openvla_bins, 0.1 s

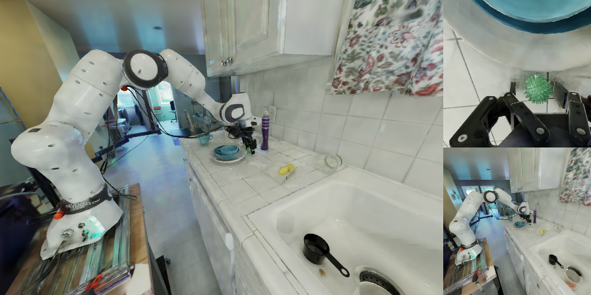R 178 20 862, 27 86 43, -32 -34 88, 58. Camera 585, -7 -92 -38

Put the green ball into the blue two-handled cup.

128 127 128 128 128 128 159
